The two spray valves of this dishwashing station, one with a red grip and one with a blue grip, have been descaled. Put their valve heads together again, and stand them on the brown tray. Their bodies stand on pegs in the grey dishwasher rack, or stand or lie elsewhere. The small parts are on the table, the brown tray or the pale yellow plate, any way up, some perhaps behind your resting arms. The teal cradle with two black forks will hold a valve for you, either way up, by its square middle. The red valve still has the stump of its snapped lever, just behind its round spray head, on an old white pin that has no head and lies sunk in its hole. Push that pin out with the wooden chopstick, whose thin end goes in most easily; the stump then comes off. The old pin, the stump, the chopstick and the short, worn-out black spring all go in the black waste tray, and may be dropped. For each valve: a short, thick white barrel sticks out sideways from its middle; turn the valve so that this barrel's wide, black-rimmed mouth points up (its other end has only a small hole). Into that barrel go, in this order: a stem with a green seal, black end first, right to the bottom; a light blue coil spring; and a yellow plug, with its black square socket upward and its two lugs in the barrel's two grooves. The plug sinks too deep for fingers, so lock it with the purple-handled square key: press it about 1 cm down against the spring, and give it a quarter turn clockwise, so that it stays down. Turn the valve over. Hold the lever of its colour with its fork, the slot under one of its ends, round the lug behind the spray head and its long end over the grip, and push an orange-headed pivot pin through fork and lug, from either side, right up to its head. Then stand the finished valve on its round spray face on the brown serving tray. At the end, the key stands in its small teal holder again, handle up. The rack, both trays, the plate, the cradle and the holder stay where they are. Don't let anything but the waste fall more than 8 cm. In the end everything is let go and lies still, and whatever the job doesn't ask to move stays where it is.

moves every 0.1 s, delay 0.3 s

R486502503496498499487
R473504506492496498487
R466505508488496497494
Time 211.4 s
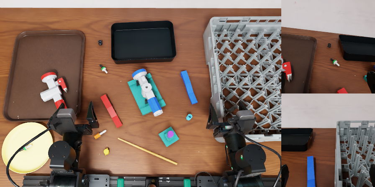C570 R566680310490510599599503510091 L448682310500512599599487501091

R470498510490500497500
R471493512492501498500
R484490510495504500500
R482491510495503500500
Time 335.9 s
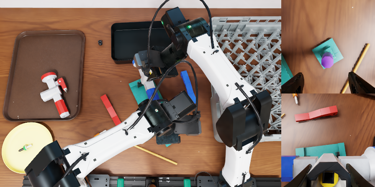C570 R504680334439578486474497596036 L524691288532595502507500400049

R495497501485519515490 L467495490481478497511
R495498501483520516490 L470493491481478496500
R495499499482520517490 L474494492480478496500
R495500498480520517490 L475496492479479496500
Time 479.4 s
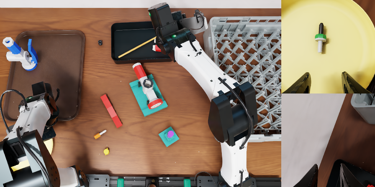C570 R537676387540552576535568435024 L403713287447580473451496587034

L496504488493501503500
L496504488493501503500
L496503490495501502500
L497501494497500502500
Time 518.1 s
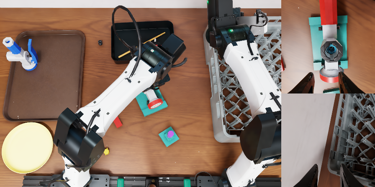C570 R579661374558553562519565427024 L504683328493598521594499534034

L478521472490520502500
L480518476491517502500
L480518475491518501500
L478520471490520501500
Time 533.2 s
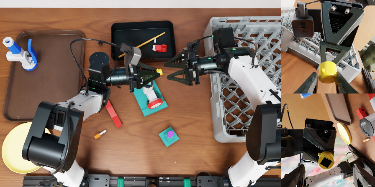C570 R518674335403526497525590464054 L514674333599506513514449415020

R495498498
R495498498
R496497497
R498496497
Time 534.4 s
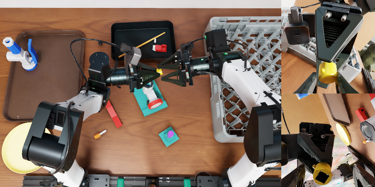C570 R514675334404528496527588462054 L514674333599506513514449415020

hold
hold
R500500500500500500494
R500500500500500500494
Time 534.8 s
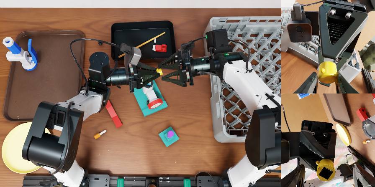C570 R514675334404528497527589463054 L514674333599506513514449415020

R500500500500500500488
R500500500500500500488
R500499500500500500488
R500500500500500500488
R500500500500500500488
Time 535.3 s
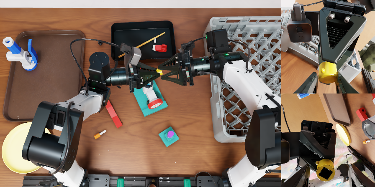C570 R514675334404528497527589463038 L514674333599506513514449415020

R500500500500500500488
R500500500500500500488
R500501501500500500489
R500501501500500500489
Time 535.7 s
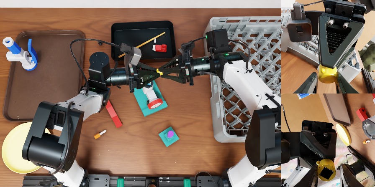C570 R514674334404528497527589463020 L514674333599506513514449415020

R500501500499500500494
R500501500500500500494 L499499501
R500501501500500500494
R500501500500500500504
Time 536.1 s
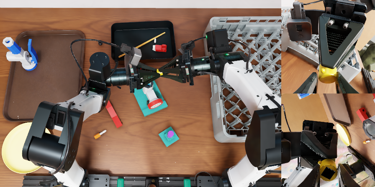C570 R514674334404528497527589463019 L514674333599506513514449415020

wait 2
L500499500500501500514
L500499500500501500512
L500499500500501500507
hold
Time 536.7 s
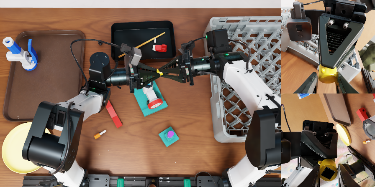C570 R514674334404528497527589463019 L514674333599506513514449415024

hold
hold
hold
L501498500
L495493500502500500500
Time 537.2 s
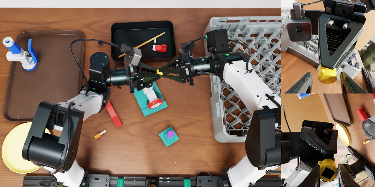C570 R514674334404528497527589463019 L514674333599506513514450415031

L488488500504499499500
L474485500504497499500
L462484499503496499500
L468489496502497500500
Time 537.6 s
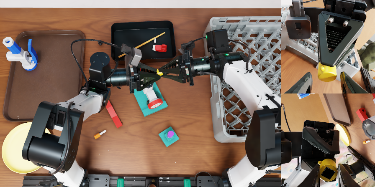C570 R514674334404528497527589463019 L514675332599507512514448415031

R499501500500500497500 L468492495498494501500
R498503500501501493500 L466492496494490501500
R497503501502501491500 L462488499494486501500
R496501502504501487500 L461485501494485501500
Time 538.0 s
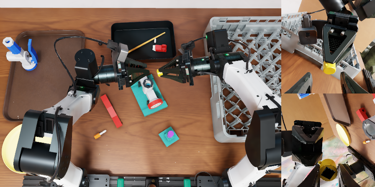C570 R515675334404529497528589463019 L503670334598506517518450415031

R496499504506502484500 L460487504493484501500
R496496506509502484500 L462490506494484501500
R496495506510502482500 L461490507494483501500
R497494506510502481500 L459489507493482501500
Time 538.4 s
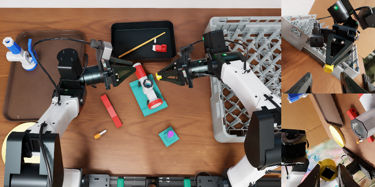C570 R514678332408538497536584459019 L492665334596509528528444422031

R497493507510502482500 L463489507494484501500
R498494507510503482500 L463483509496484502500
R499495507509503481500 L461478511497483503500
R499494507508504482500 L461475511499483503500
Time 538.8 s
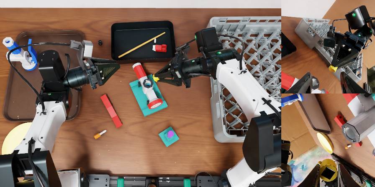C570 R512681332416554499551578462019 L480663335590513542540436435031

R499495508509504480500 L473480509503488503500
R499496508509505477500 L486488506503493503500
R498496508510505475500 L493495504502496502500
R499498510510506473500 L494495503502497502500
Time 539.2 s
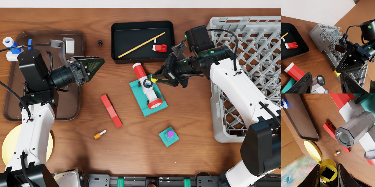C570 R510683331429571502566567466019 L468657338581517555550432447031

R498497509510506473500 L495494503502497502500
R496498509509506472500 L495494503502497502500
R493499508509506472500 L496494502502498501500
R492500507509506472500 L497496501
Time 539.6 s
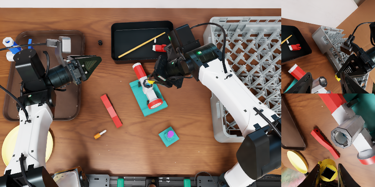C570 R507682330449585509581551470019 L467657338581518556551432448031

R495502509510506472500 L498498501
R498503511511507472500
R505511515510509472500
R510515518509510474500
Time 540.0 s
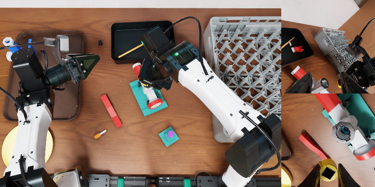C570 R502681327473595514592530473019 L466656338580518558553433448031

R511513518508509480500
R511511517507507487500
R508507513506505492500
R508508510504504493500
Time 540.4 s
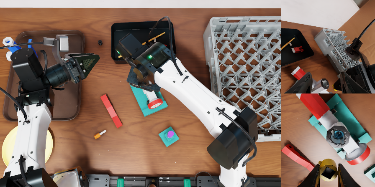C570 R502686329498598520595508469019 L466656338579518558553433448031

R507511508503504494500
R506514507502503494500
R506517506501503494500
R507517505500503494500
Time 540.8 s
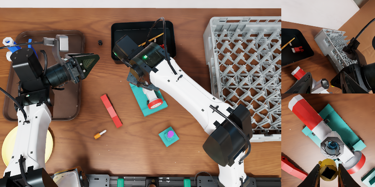C570 R504686331503597523594505467019 L466656339579518558553433448031

R506515505500502494500
R506512504500502495500
R505510504501502495500
R505509504501502496500
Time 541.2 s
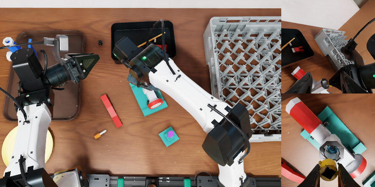C570 R504689332505597524594504466019 L466656339579518558553433448031

R505509504501502496500
R505508504500502496500
R504507503500501496500
R502505503
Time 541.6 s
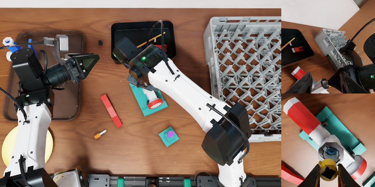C570 R505690332506597524594503465019 L466656339579518558553433448031

R501500502
R501497501
R500497501
R499497501
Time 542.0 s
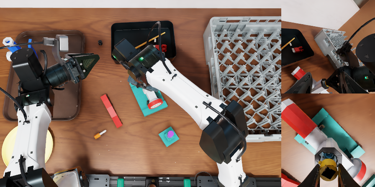C570 R506692333509597524593500464019 L466656339579518558553433448031

R498497501
R498497501
R499498501
hold
hold
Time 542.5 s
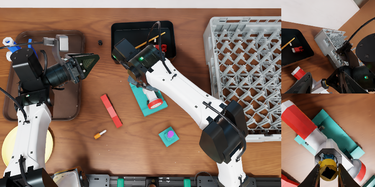C570 R505692333509597524593500464019 L466656339579518558553433448031

hold
R499501500
R500502500500501500500
R501504499
R501507499500502500500
R502510499
R503513499
R503514497
R504512496
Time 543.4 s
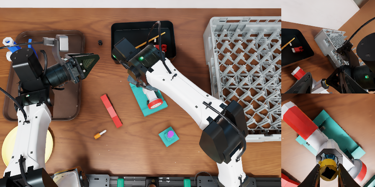C570 R505692333509596525593501464019 L466656339579518558553433448031

R503509497
R503507497
R503506498
R503506498
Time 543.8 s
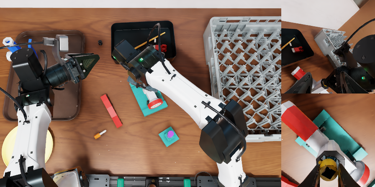C570 R505694333509596525593501463019 L466656338579518558553433448031

R503506498
R502505498
R502503499
R501502499
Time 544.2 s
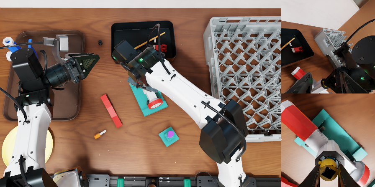C570 R505694333509597524593501463019 L466656338579518558553433448031

R501502498
R501502498499500499514
R501502498499500499509
hold
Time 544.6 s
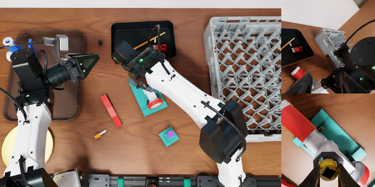C570 R506695333510596524593500463019 L466656338579518558553433448031

hold
hold
hold
hold
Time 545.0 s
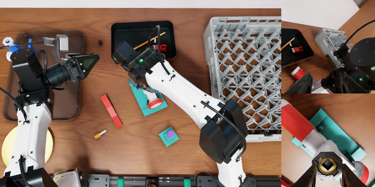C570 R506695333510597524593500462028 L466656338579518558553433448031

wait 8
R496490503502500502500
R493481505503500503500
R494467503504500503500 L507508493497499503525
R497458499504500504500 L513515487495498505525
R498454497504500504500 L518521482494497508512
R498464498504499504500 L515518485497498508500
R509471495506501505500 L516525482494496510500
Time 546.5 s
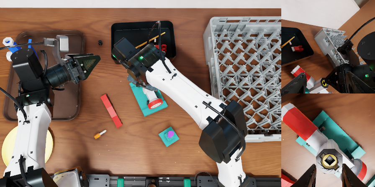C570 R506689333510596525592500462028 L467657338579521558554431451056

R525477489506502504500 L519530480492495512500
R538475485506503503500 L525532474491494514500
R533474490507503503500 L518527480494494513500
R536475492507503503500 L515530480492493514500
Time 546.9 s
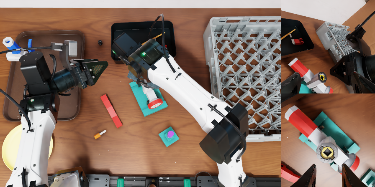C570 R508684331510596525592501462028 L473660332577529557559432456056

R538479491507503504500 L516535479490492515500
R543478488508504504500 L520537475489491516500
R532479492508502503500 L511531482492491513500
R532480491507502503500 L509530483491490514500
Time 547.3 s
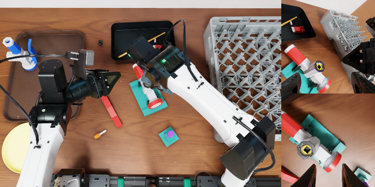C570 R519679327509595529590505457028 L482664325572541556567438460056

R535485490507502503500 L512532480490489515500
R543485488507503503500 L518531476490490517500
R530484491506501502500 L506523485494489513500
R529484491506501502500 L504522488494488513500
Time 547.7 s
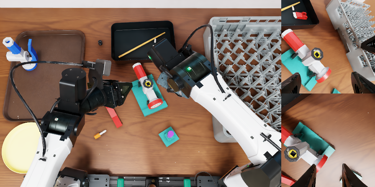C570 R530675324507594533587510453028 L490669319564554554576444466056

R533488490505501502500 L509521485494488515500
R542487488506502502500 L517523480492489516500
R528486491506500503500 L508513491496489512500
R526486489506499503500 L508510493497488511500
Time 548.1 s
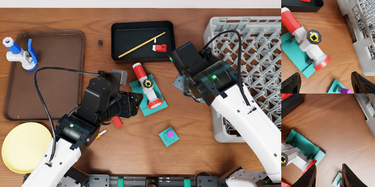C570 R541672322508592537585513449028 L497676311555566551583452473056

R528487488506500504500 L513510487497489512500
R536485486506501504500 L522513481495490514500
R526486489506499504500 L513510488497489511500
R511492492504496502500 L513506489498488510500
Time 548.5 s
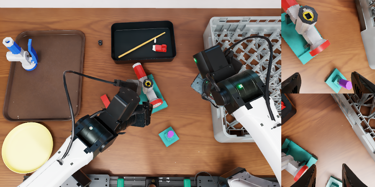C570 R553668319508591542582518445028 L505681305544576547590461480056

R500498495502495502500 L516505484498489510500
R498500497501496502500 L524506479497490511500
R498499497501497502500 L517506485499490508500
R499499497502497501500 L516507486499490508500
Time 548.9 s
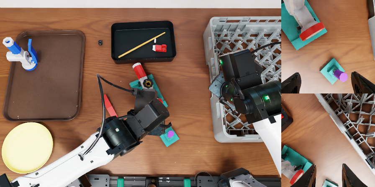C570 R560664317508589546580522444028 L512684299534584543594469486056

R499498497502498501500 L516509482498490511500
R500498497 L521512478497491512500
R500498498 L514509486500492508500
L507513493501493508500
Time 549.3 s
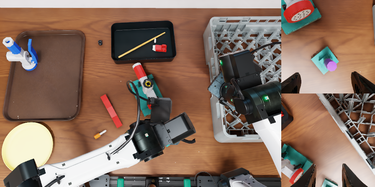C570 R559665317507589546581522445028 L520687291522590538597479493056

L503515496501494509500
L502519495500496511500
L500515496501497509500
L496511501502498506500
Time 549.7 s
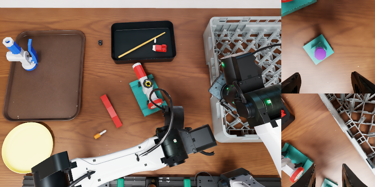C570 R559664316505588547581523447028 L528692286512593534599488500056

L493509504503499504500
L491510505503500505500
L490512505503500506500
L488515505503500506500
